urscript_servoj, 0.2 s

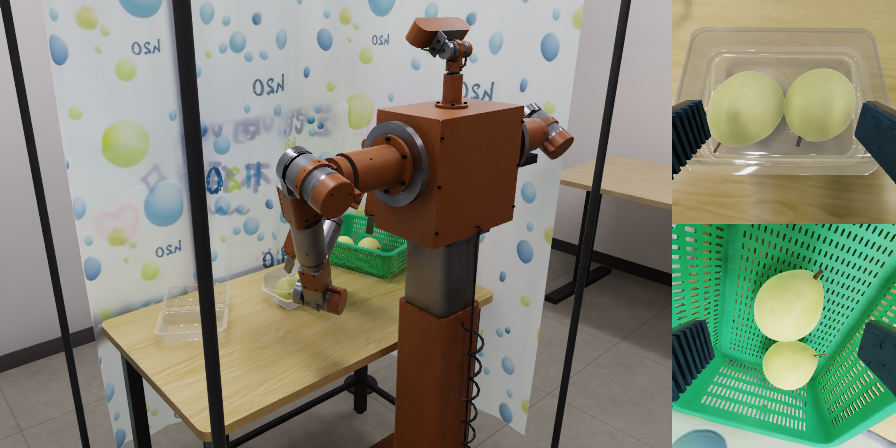R joints -59 112 -92 96 -23 -117 -35, 541 -296 139, 18 -1 -98, -56 82 -11, 87. L joints -107 -110 149 -97 22 110 -57, 470 56 120, 45 4 -89, 10 -100 0, 88. Camera -779 960 802, 72 -60 -34, -64 -77 0
servoj([-1.0259, 1.9563, -1.6046, 1.6669, -0.3952, -2.0427, -0.6080]) # right
rq_move(2) # right
servoj([-1.8644, -1.9179, 2.6018, -1.6962, 0.3754, 1.9205, -0.9955]) # left
rq_move(0) # left

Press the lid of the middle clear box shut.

rq_move(0) # right
servoj([-1.8594, -1.9128, 2.6074, -1.6992, 0.3798, 1.9135, -0.9980]) # left
